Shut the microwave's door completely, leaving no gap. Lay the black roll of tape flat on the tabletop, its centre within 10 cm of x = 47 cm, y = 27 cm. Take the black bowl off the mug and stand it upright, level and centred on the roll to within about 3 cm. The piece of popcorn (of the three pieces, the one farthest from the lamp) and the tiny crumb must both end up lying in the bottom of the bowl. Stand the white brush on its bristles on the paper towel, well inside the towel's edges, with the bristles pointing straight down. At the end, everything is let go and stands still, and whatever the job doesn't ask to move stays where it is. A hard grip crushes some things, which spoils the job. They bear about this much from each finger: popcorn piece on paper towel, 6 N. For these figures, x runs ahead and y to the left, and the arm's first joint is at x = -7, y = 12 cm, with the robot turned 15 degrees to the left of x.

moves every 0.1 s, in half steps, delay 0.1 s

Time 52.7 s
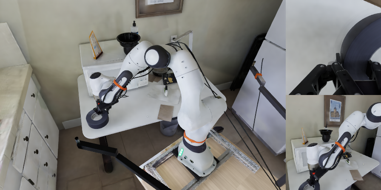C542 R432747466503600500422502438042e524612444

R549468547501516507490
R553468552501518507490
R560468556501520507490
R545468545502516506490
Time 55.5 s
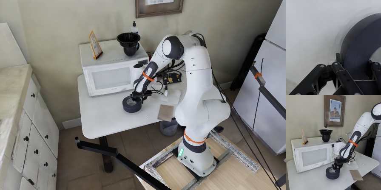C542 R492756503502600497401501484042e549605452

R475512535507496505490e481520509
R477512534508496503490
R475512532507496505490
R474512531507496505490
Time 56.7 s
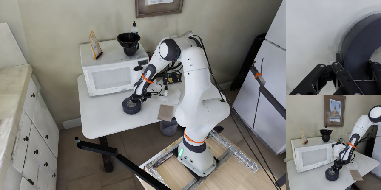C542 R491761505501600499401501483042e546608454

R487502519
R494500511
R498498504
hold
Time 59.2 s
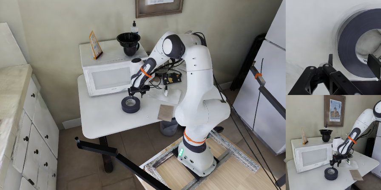C542 R488744510500600501402500482066e549600448

R531340518499524511500
R535346528501530513500
R535350533502534514500
R533352538500536516487
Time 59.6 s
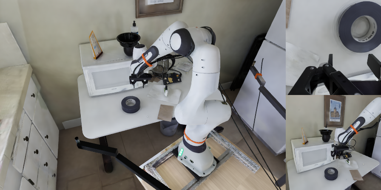C542 R492720514496600503400497494066e555588436

R531352539502538517487
R530352543502538517491
R527350546503538519500
R522348550503538519500
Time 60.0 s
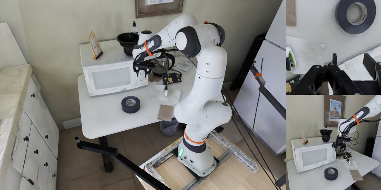C542 R497698520491599506401490513053e558581425

R522348552502540520500
R521348554502542520500
R522350555502542520500
R522350558502542520500
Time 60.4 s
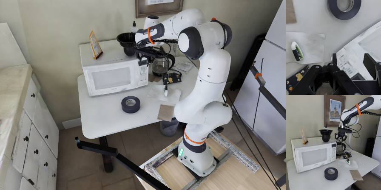C542 R501676527486598510406483530053e560577417

R523350560502542520500
R514352568502542520500
R505354573500540521500
R474370589500536521500
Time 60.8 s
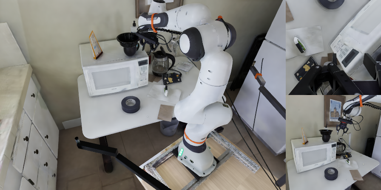C542 R506654534482597516415477547053e561576413

R449386603499532520500
R437426601498522515500
R437464592496514511500
R445492580497508508500
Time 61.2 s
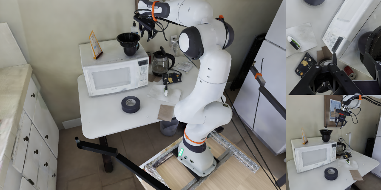C542 R501637543479596520423471557053e561577417

R454502569497506508500
R465500560498504507500
R473498551498504504500e484530554
R476496545498504504500e483528547
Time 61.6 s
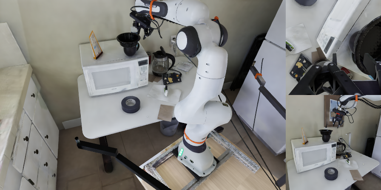C542 R495636549477595520425470559053e560581426

R477496541
R478496538498504504500
R479498537498504504500
R486502536
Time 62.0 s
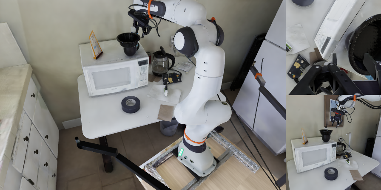C542 R492635552477595519425470559053e558583429

R491504532
R494506529
R497506527
R498504525
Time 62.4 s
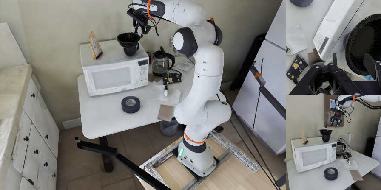C542 R491635553476595519425470559053e557584431

R498504525
R497504521
R498504515
R497502508
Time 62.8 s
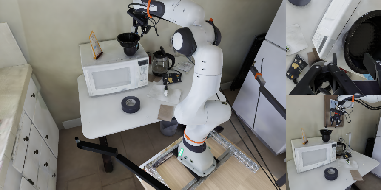C542 R491635555476595519426469560053e557585433

hold
hold
R502498496
R502498496
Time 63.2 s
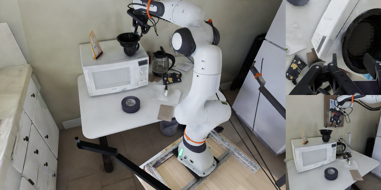C542 R491636556476595519427469560053e557586434

R505500496
R505500496
R505500496
R503500495
R503500495
R503500495
R503500495
R502500496
R502502496
R503502497
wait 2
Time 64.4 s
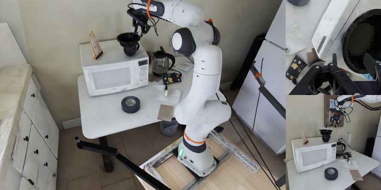C542 R491636556476595519426469560053e557586434

hold
hold
hold
R495522507
R489544512
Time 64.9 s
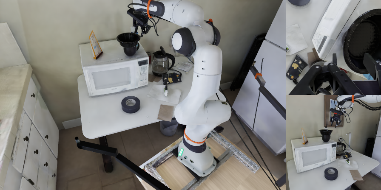C542 R491636556476595519426470560053e557586434

R483562517
R479566521
R480560523
R480550523
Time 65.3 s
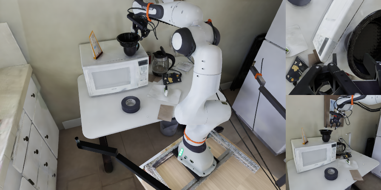C542 R490643556477595518426470561053e557586434

R479540521
R477532520
R479526518
R479524518
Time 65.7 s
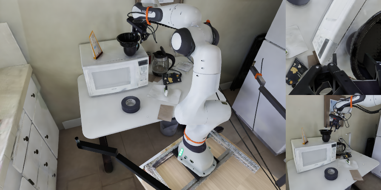C542 R490649557477596518426470561053e556587436

R480524517
R480524517
R480524517
R480518517
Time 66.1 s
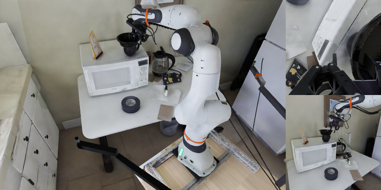C542 R489652558477595518426470560053e556588437

R483514517
R485508516
R485506516
R486506515504502502460
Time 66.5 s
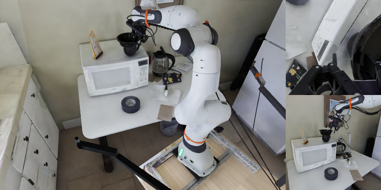C542 R488653558477595518426470560053e556588437

R486506515504502502460
R486506512503502500460
R491504508501500502461
R495500507500500500471
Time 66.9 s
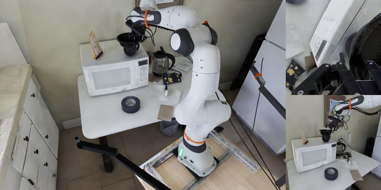C542 R487654559476595520426469560024e556589438

R500498506500500500481
R501498504500500500485
R500498503500500500485
R498498501500500500485
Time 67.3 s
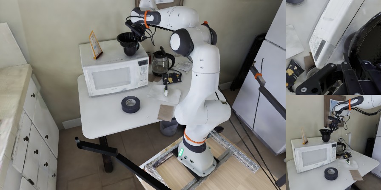C542 R487654560476595520427469560015e555589438

hold
hold
hold
hold
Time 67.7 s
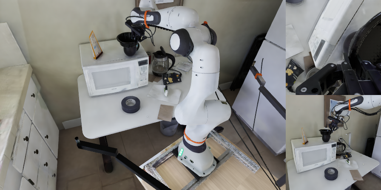C542 R486654560476595520427469560015e555589438

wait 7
R502472490
R502446485
R506446455500494500490
R508456427500490500490
R508472400498486501490
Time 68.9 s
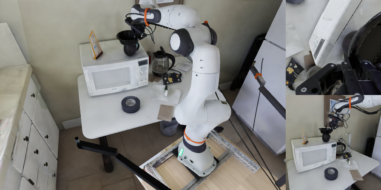C542 R487649559477595520426469560015e555588436

R509490383498484501490
R515498372497484503490
R520504371500484503490
R519506398501488504490
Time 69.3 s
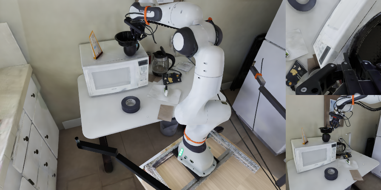C542 R486645544476596517422471555015e557581426

R521514402503486503490
R519522401503486503490
R518528393504484505490
R517524413504488505490
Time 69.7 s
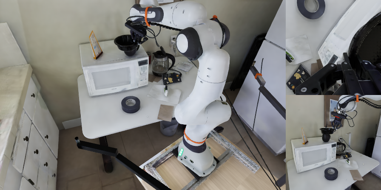C542 R487646533476596515419471551015e558577416

R519536419504486505490
R519550422504486505490
R519566419504482505490
R517556437504486505490
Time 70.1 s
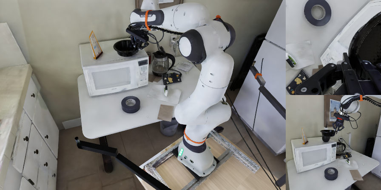C542 R488652521474596512415471544015e559574406

R516566446505488503490
R514574456507488505490
R513588457505486506490
R511572464504488505490
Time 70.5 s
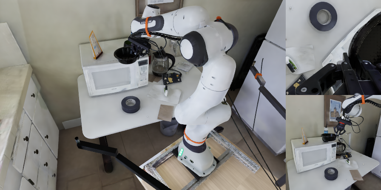C542 R489660515474596511413471539015e559574403

R510576470504488505490
R507578478505488506490
R506590479505486506490
R504576486504490505490
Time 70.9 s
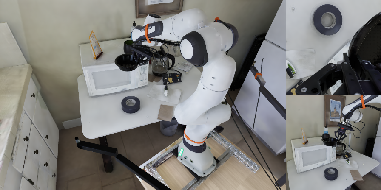C542 R491671511473596509410471534015e559574403

R502582487504490505490
R502586490504490505490
R502598487504488505490
R502580490502490506490
